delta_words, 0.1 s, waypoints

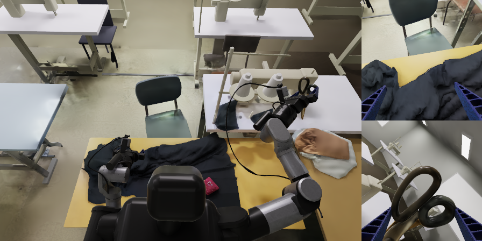R 589 699 649, 66 -16 73, 33 -82 -47, 91. L -259 1054 522, 11 61 78, 99 0 -14, 103. Camera 1297, 1 83 56, 100 -1 0

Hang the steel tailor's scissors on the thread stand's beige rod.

R left 3 up 32 away 22 tipnear 6 cw 2 tipright 12 close 41
